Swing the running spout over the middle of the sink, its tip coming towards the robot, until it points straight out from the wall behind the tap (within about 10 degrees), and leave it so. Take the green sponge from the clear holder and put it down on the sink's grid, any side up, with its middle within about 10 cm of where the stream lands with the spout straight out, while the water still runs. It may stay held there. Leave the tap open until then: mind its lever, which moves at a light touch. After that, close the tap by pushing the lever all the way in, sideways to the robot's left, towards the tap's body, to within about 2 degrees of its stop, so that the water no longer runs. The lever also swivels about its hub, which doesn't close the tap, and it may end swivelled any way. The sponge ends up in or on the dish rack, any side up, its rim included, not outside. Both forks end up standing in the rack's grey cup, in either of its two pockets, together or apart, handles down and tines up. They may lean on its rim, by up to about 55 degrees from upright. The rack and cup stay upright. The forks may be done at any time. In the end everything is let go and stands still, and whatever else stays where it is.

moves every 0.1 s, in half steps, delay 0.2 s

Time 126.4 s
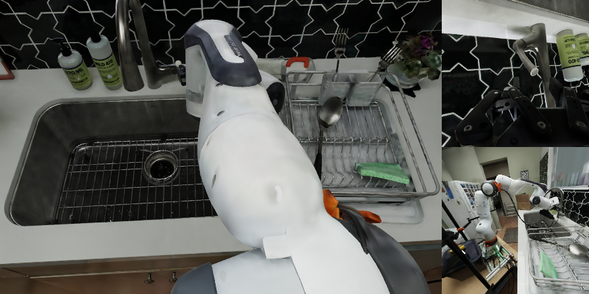C558 R478647405449546573415485450050e515575255

done
